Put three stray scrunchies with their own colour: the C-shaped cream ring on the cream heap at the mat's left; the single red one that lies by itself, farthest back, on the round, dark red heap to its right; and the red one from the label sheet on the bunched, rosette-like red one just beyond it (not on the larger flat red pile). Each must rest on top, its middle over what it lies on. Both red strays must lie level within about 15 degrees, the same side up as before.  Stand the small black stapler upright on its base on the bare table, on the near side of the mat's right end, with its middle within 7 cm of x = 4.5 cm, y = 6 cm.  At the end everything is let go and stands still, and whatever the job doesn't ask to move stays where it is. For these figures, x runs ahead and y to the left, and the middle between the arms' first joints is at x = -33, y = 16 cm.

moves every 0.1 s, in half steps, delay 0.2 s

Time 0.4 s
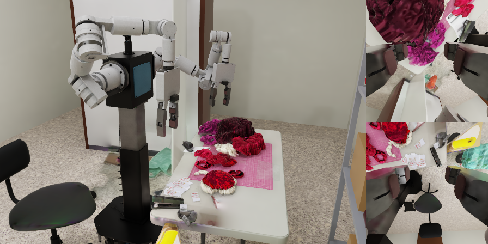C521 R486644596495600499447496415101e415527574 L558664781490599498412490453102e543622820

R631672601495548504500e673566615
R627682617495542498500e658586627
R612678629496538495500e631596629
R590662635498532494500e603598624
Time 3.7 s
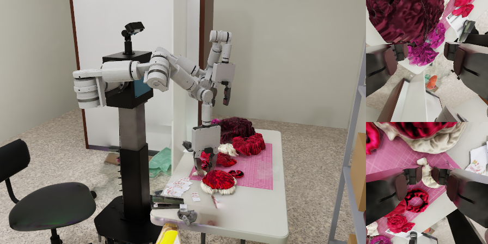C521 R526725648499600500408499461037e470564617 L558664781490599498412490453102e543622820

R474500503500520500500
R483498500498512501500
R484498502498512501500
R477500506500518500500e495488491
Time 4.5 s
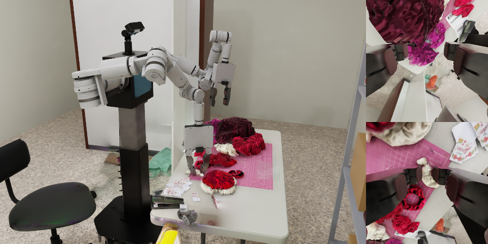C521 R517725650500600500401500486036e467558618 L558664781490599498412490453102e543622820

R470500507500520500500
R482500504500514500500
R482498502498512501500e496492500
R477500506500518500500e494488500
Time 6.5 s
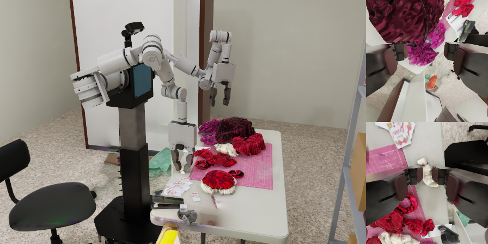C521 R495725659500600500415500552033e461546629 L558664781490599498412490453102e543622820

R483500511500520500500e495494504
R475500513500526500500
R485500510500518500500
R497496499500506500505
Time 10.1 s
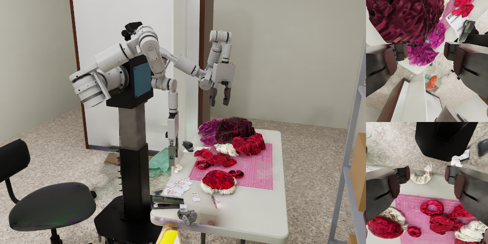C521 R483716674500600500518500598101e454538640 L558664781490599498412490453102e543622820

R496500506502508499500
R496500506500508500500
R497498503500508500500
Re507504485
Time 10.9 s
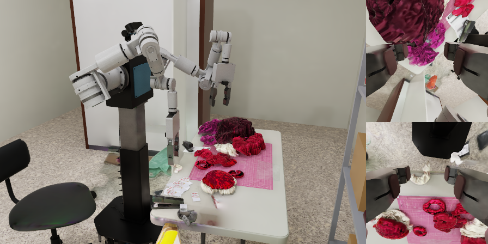C521 R483716675501600500526500597101e454538638 L558664781490599498412490453102e543622820

hold
hold
R496512500500500500477
R493522498500500500477
R492526496498500501472
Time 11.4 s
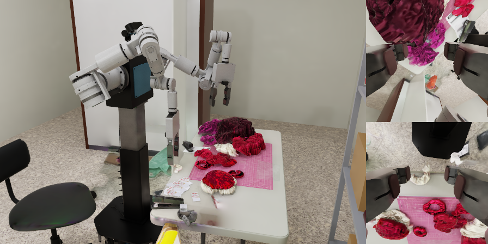C521 R483716675500600500526499597078e455539639 L558664781490599498412490453102e543622820

R491526499498500501476e515520501
R494524500e516520492
R498522501
R497522499
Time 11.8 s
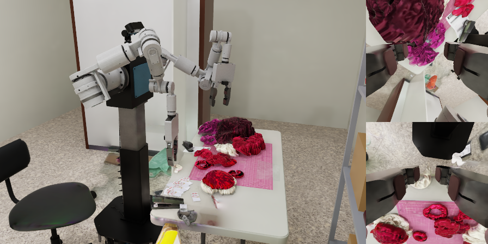C521 R481722675500600499526500597053e457542641 L558664781490599498412490453102e543622820

R497522499
R500522500e516520492
R498522501e519522487
R496516500501500502493
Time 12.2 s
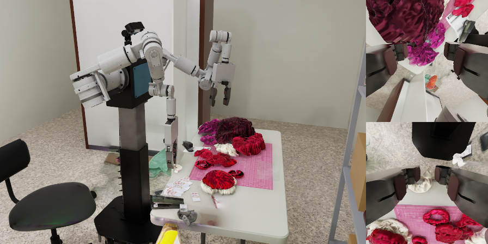C521 R481727675500600500526500597049e459545641 L558664781490599498412490453102e543622820

R497510499500502500492
R500504500500502500495
R500500500500500500493e510510475
R498500501500500500495e512512470
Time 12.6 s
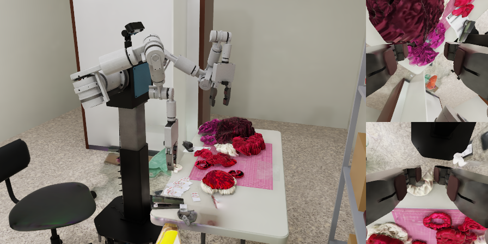C521 R481729675500600500527500596034e461548639 L558664781490599498412490453102e543622820

R498500501500500500495
hold
Re511512472
R502500499500498500495e514516463
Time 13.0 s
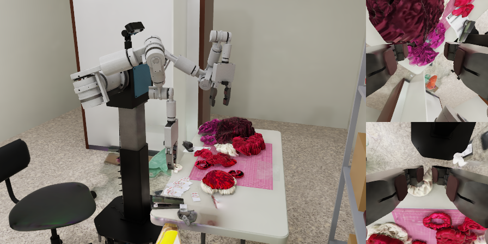C521 R481729675500600499527501596027e463550636 L558664781490599498412490453102e543622820

R499500503503500501495
R500498500500500500505
hold
R503494501e510514464
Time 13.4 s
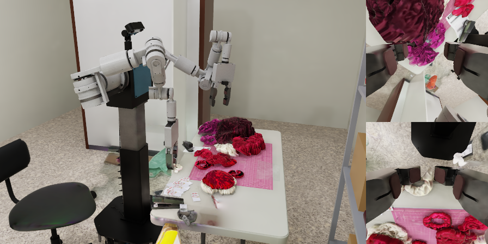C521 R481729675500600500527500596020e464551633 L558664781490599498412490453102e543622820

R502490499e511512460
R499484503
R501478502
R505476502
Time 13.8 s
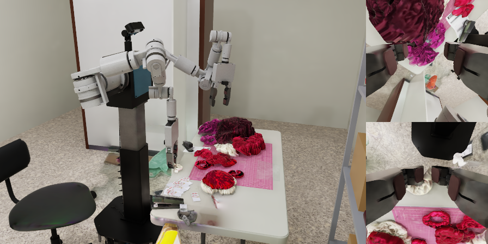C521 R481727675500600500526500597021e465552629 L558664781490599498412490453102e543622820

R511476500e502502465
R513478501e506508464
R514482503
R516482503
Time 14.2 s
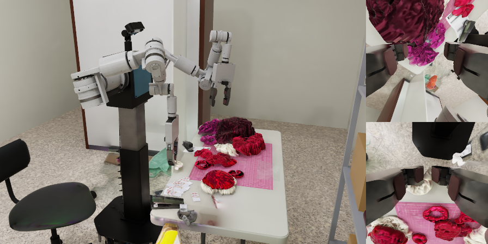C521 R482722675500600499526501597021e464551625 L558664781490599498412490453102e543622820

R516480503
R518480502
R518480502e504508475
R518480502e504508475
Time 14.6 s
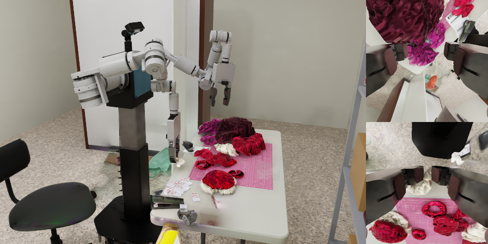C521 R485718676500600499526500597021e464551622 L558664781490599498412490453102e543622820

R516482503
R511488500
R506496498
R504498499
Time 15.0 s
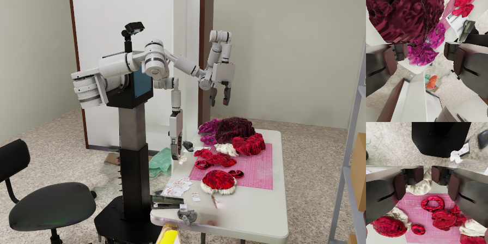C521 R488715676500600500526500597021e465552619 L558664781490599498412490453102e543622820

hold
R503500497
hold
hold
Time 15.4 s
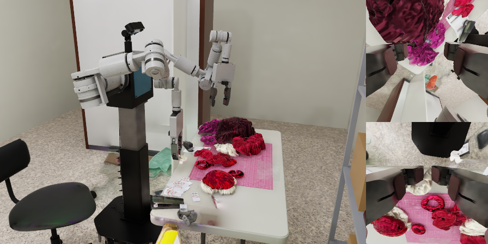C521 R488715676500600500526500597021e465552619 L558664781490599498412490453102e543622820

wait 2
R507500506502498499500e501502497
R529498526505492496500e506510500
R557496549508484493500e511522507
R579492571509476490500e517532513
R598488585510470486500e521540516
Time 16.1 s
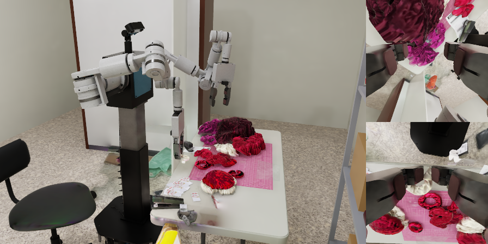C521 R495714680503600503520497598021e466555619 L558664781490599498412490453102e543622820

R610486596513468483500e521546518
R617482597513466483500e521550518
R619478592511468483500e521556522
R619476586510470481500e519556523
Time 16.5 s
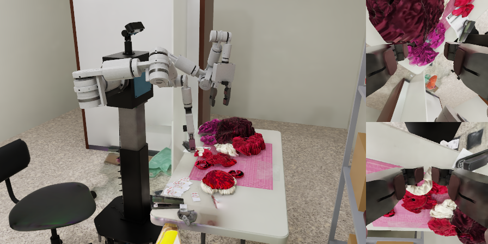C521 R522710703514598515490487599021e471565623 L558664781490599498412490453102e543622820

R611480570508472482500e517556522
R599486555505474485500e515554522
R589490540503478486500e510550522
R573496531504484488500e509544518
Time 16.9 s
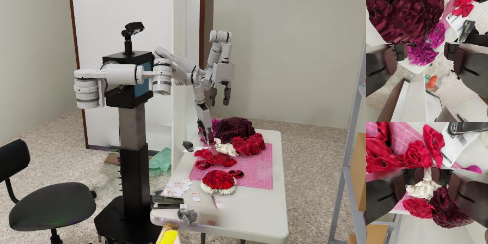C521 R543706715522595522469485594021e474575627 L558664781490599498412490453102e543622820

R556500518501488491500e506536515
R540502509500490494500e503528514
R522502507501494497500e501516508
R507502502e501506504
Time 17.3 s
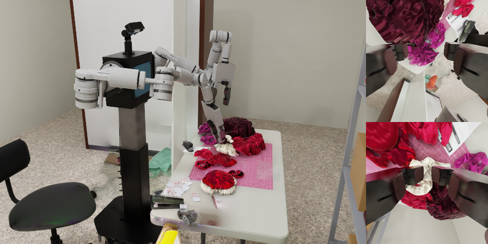C521 R556706719527593526458487590021e475583630 L558664781490599498412490453102e543622820

hold
hold
hold
hold
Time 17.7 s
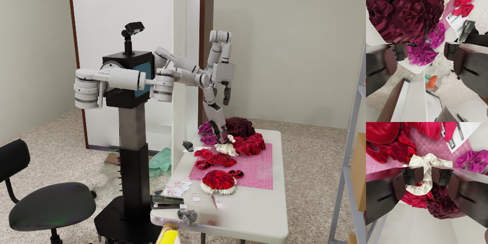C521 R558706719527593526457487589021e475584631 L558664781490599498412490453102e543622820

R500510500
R500520500
R500522500e497490516
R500522500e497486520
R503522497
R499522498
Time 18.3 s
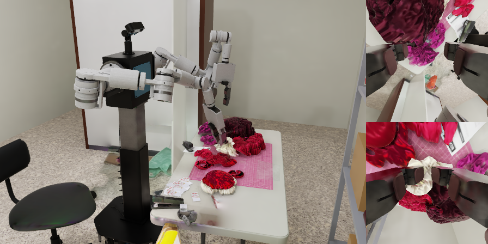C521 R557711720526593527457487589021e475584632 L558664781490599498412490453102e543622820

R500518500
R500516500
R498508501500500500513e498492511
R498502501500500500513e497488510
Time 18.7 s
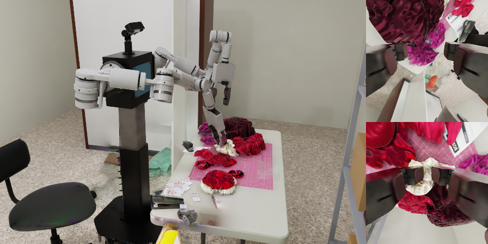C521 R557715719526593526457487589026e475585634 L558664781490599498412490453102e543622820

R503498497
R501500497500500500505
R500500500500500500505
hold
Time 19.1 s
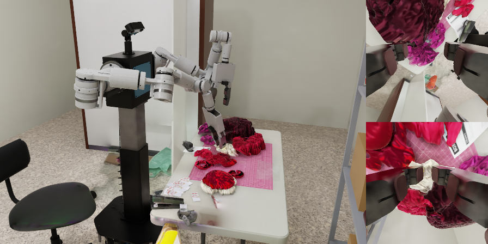C521 R556715719526593526457487589034e475584635 L558664781490599498412490453102e543622820

hold
hold
R500500500500500500506
hold
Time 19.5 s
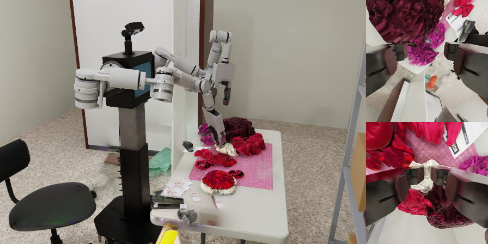C521 R556715719526593526457487589032e475584635 L558664781490599498412490453102e543622820

hold
hold
R500500500500500500505
R500500500500500500505
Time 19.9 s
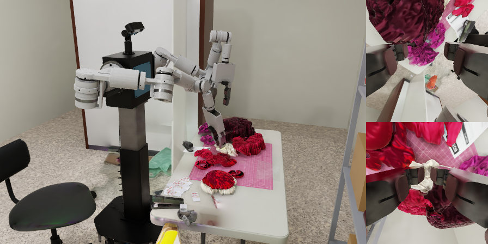C521 R556715719526593526457487589029e475584635 L558664781490599498412490453102e543622820

hold
hold
hold
R499500498500500500506
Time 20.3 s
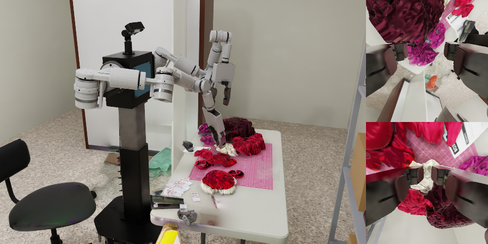C521 R556715719526593526457487589024e475584635 L558664781490599498412490453102e543622820

R500500500
hold
hold
hold
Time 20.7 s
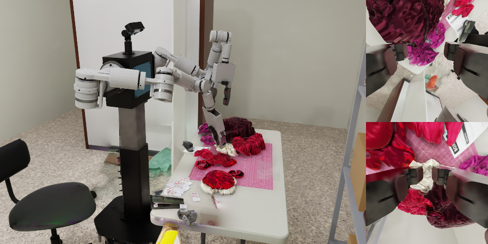C521 R557715719526593526457487589028e475584635 L558664781490599498412490453102e543622820

R500500500500500500507
hold
hold
hold
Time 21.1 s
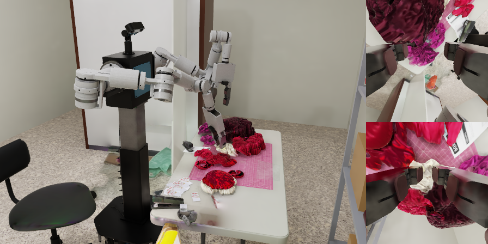C521 R557715719526593526457487589031e475584635 L558664781490599498412490453102e543622820

hold
R502500499500500500505
hold
hold
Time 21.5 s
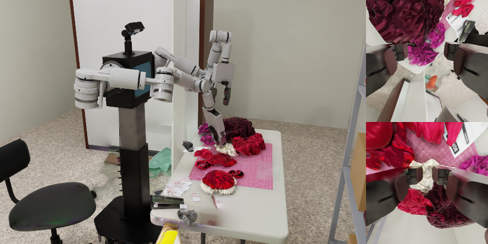C521 R557715719526593526457487589033e475584635 L558664781490599498412490453102e543622820

hold
R500500500500500500506
R499500498500500500505
hold
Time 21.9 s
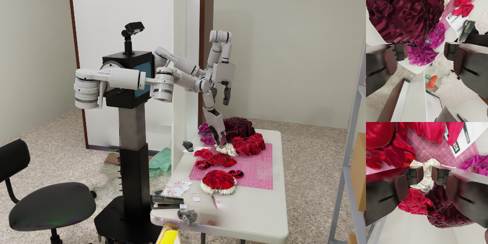C521 R557715719526593526457487589034e475584635 L558664781490599498412490453102e543622820

hold
hold
R500500500500500500505
hold
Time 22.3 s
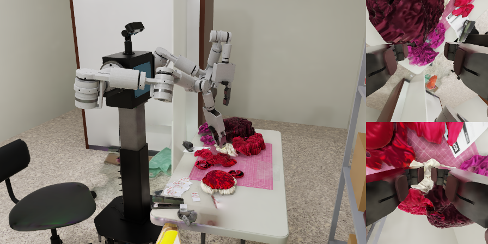C521 R557715719526593526457487589034e475584635 L558664781490599498412490453102e543622820

hold
hold
R498500501500500500506
R501500502
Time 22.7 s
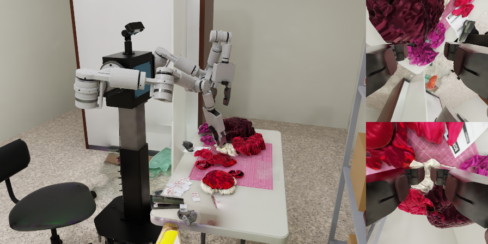C521 R557715719526593526457487589032e475584635 L558664781490599498412490453102e543622820

R500498500500500500511
R498494501500500500512
R500486500500500500505
R501478502500500500507
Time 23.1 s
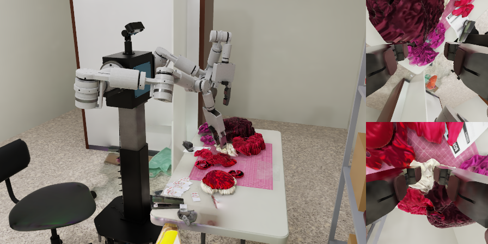C521 R557714720526593526456487589041e475584635 L558664781490599498412490453102e543622820

R499476496500500500506
R495476493500500500506e495470498
R495476491500500500507e493466498
R496476489497500499508
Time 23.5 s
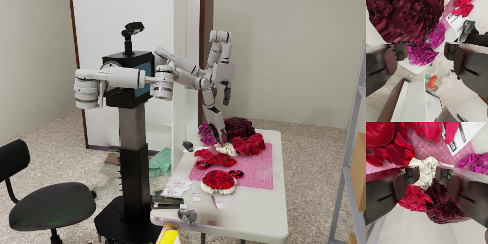C521 R556709719526593527457487589053e474579634 L558664781490599498412490453102e543622820

R496476489497500499509
R497476491500500500510
R498476488502500499520
R495478487500500500522
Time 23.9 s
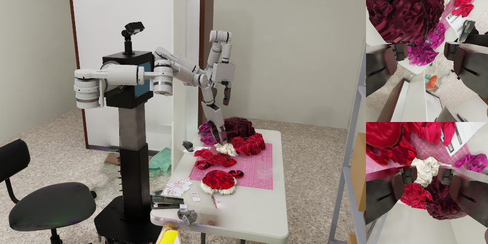C521 R555704717526593526456488589070e473574632 L558664781490599498412490453102e543622820

R495478487500500500524
R498478488500500500519
R499488492500500500505e494480500
R500496500e496486506
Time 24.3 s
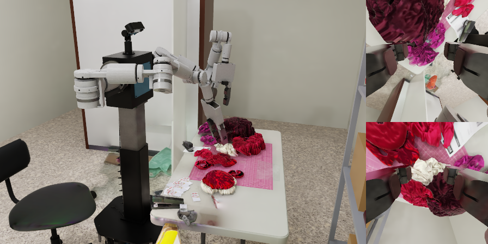C521 R554700714526593526456487589101e473571630 L558664781490599498412490453102e543622820

hold
hold
hold
hold
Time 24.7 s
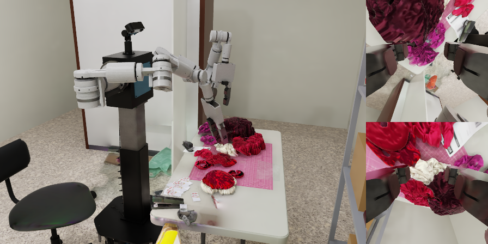C521 R554700714526593526457487589101e472570629 L558664781490599498412490453102e543622820

R513500484497502499500e500502500
R545502438494508500500e504512494
R576506382490512502500e509526484
R586514334486516503500e511536477
R570526303486520507500e512542474
R542536295486522514500e510546475
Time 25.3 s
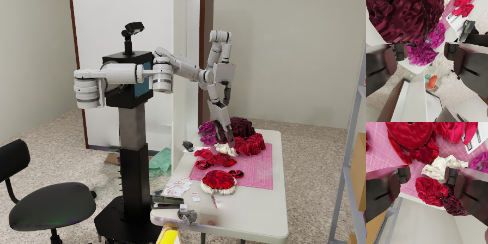C521 R569702685527595515465495593101e474575627 L558664781490599498412490453102e543622820

R512540308487520516500e509544479
R490538346492516514500e506532481
R488524409497510510500e503520486
R497508463e502512499
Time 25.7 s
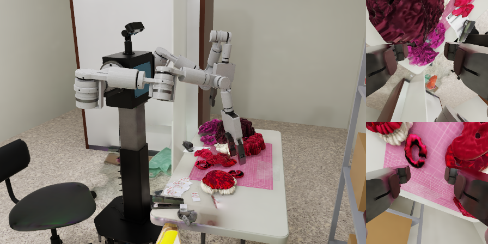C521 R572708650519598505477500597101e475581623 L558664781490599498412490453102e543622820

R499502496
hold
hold
hold
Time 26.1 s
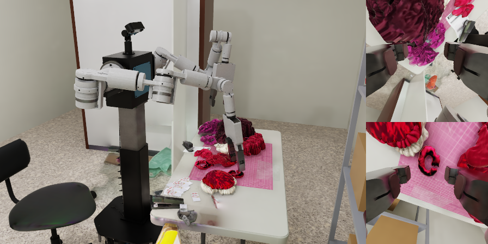C521 R571710645517599503479500598101e475583621 L558664781490599498412490453102e543622820

hold
R498508501
R499518503
R499520503e501506521
R497522503500502500500e500504523
R499520498
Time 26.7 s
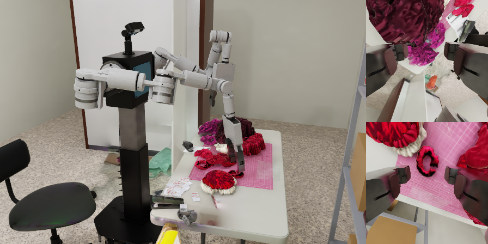C521 R570714646516599504479500598101e476584622 L558664781490599498412490453102e543622820

R499520503
R499522503
R498522501
R500522500e502516516
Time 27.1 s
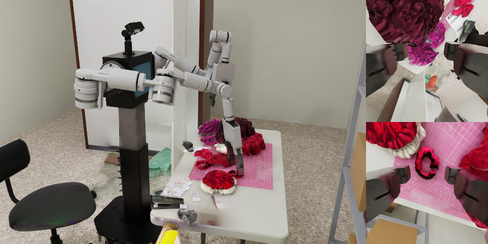C521 R570717647517599504479500598101e476585624 L558664781490599498412490453102e543622820

R500524500e501516519
R500518500
R498512501
R500508500
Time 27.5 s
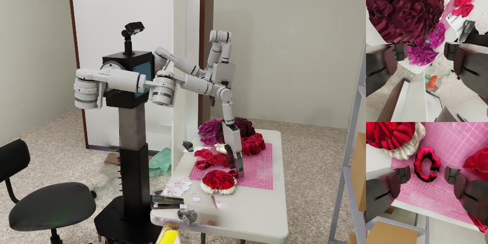C521 R570722646517599503480500598101e476588626 L558664781490599498412490453102e543622820

R500506500
R500504500500502500483
R498504501500502500483
R499504503500500500481
